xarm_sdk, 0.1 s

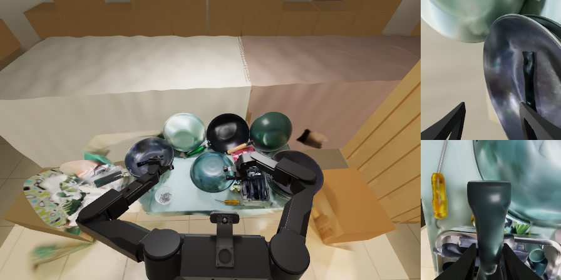R 469 -106 129, -5 15 -99, 100 7 -4, 29. L 539 386 198, 91 15 -40, -40 -1 -92, 57. Camera -107 37 1171, 64 2 -77, 2 -100 -1
right.set_servo_cartesian([468.9, -106.3, 128.5, -177.9, -8.5, 93.9])
right.set_gripper_position(244)
left.set_servo_cartesian([538.8, 385.9, 198.4, -113.5, 3.0, -81.9])
left.set_gripper_position(484)

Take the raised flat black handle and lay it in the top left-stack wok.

right.set_servo_cartesian([477.9, -71.7, 136.2, -177.6, -12.1, 94.0])
right.set_gripper_position(0)
left.set_servo_cartesian([514.5, 351.0, 189.2, -111.7, 7.2, -86.7])
left.set_gripper_position(523)
